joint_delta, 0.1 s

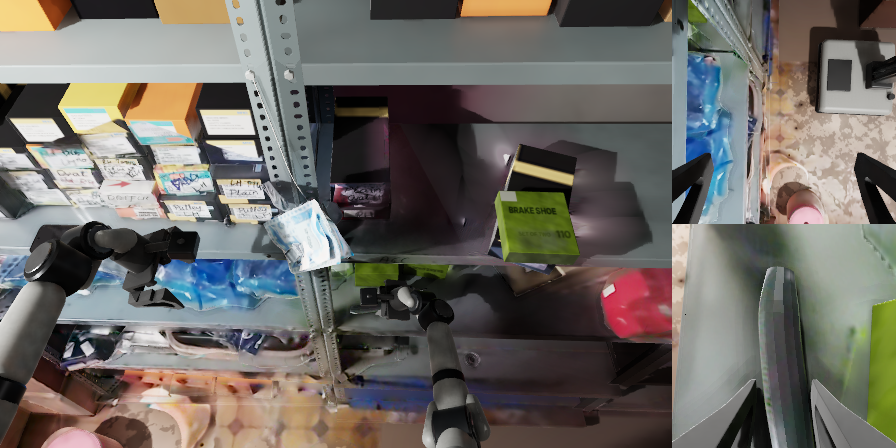R joints -32 5 -11 -49 -44 -14 -66, 647 -88 -360, 16 50 -85, 97 9 24, 34. L joints -8 129 28 -110 69 9 -89, 467 274 81, 2 -44 -90, -100 -5 0, 89. Torso joints 640. Base. Camera 86 -53 816, 57 7 -82, 7 -100 -4

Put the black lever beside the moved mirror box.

R498496503506496498500466 L500500500500500500500499 B500500500
